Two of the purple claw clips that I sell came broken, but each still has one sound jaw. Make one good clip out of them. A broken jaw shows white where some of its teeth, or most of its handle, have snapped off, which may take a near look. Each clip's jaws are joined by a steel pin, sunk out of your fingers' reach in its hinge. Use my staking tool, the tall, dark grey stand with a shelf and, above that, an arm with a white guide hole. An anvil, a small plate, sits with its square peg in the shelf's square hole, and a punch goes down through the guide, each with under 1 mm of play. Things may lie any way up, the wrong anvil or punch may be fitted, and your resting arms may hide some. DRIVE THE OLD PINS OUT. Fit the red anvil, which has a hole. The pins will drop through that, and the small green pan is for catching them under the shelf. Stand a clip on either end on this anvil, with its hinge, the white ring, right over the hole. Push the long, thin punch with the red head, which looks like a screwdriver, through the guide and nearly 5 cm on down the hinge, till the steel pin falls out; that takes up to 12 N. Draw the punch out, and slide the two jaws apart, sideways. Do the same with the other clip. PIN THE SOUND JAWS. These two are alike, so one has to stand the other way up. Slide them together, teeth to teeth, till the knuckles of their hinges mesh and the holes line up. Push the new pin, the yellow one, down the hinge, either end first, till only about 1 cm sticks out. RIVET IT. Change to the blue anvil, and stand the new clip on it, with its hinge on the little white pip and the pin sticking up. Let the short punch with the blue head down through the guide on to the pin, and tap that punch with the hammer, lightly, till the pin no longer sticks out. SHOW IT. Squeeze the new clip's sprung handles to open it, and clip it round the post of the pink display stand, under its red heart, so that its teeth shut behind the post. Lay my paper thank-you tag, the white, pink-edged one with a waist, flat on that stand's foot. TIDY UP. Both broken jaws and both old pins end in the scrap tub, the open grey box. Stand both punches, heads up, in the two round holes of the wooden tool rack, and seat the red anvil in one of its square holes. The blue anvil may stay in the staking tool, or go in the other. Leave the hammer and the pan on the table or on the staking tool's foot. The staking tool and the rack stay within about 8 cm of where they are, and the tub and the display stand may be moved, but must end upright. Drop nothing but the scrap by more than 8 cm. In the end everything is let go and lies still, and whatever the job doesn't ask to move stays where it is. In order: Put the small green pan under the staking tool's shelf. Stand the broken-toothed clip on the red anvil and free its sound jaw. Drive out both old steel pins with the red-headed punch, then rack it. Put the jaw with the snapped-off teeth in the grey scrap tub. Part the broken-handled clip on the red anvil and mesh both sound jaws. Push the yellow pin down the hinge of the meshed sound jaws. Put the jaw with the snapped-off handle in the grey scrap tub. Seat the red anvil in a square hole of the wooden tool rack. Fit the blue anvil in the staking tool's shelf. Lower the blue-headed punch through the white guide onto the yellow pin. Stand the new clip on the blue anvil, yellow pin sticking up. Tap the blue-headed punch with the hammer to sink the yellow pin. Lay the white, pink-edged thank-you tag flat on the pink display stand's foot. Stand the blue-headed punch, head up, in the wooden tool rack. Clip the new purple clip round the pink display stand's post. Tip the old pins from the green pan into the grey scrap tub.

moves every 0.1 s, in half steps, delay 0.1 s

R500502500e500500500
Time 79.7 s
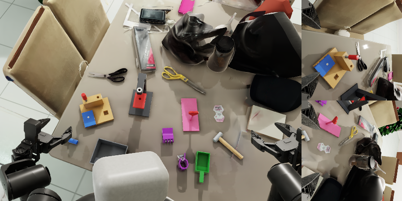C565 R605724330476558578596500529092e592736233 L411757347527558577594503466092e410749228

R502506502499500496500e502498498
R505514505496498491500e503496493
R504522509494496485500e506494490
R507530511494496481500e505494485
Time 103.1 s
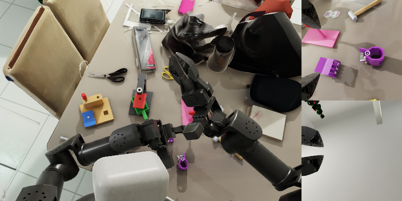C565 R518653359447436556569429484017e612703260 L529771334533590528407537492092e426736297

L463548510521520536500e501478524
L470532513516514527500e500482518
L481518508509508514500e500490510
L491508504503502505500e499496504
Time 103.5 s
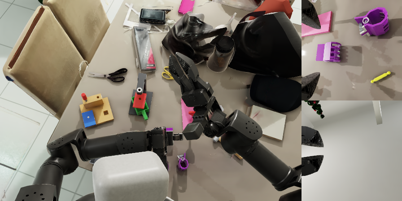C565 R518653359447436556569429484017e612703260 L523779336519591535402519506092e426732301

L497504503
hold
hold
hold
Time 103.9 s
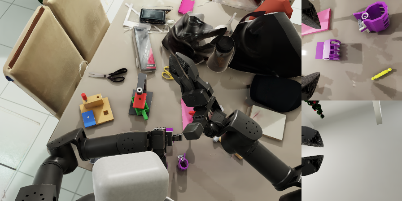C565 R518653359447436556569429484017e612703260 L523779336519592536402518506092e426732301

hold
L503510503500500500491
L506522507500500500491
L506526507500500500483
L505528505500500500487
L506534507500500502492e502490510
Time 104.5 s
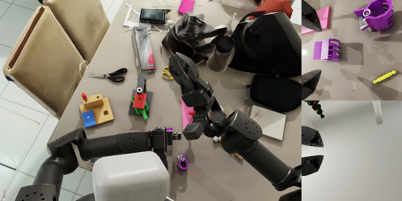C565 R518653359447436556569429484017e612703260 L524783338519591536402518505079e427732301

L506538509e505488513
L504526509
L503516503
L502506502500500498460
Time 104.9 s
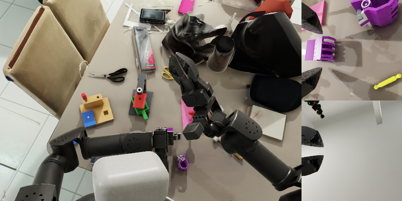C565 R518653359447436556569429484017e612703260 L525789340518591536402517505074e428731302

L502502500500500500460
L500502498500500500460
L502502498500500500460
L500500498500500500460
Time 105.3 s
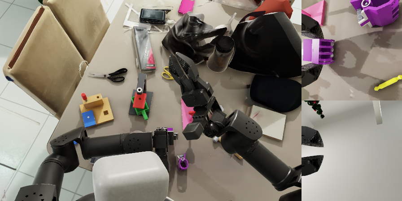C565 R518653359447436556569429484017e612703260 L525789340518591537402517505047e428731302

L500500498498500500460
L500500498498500500460
L500460500
L500420500
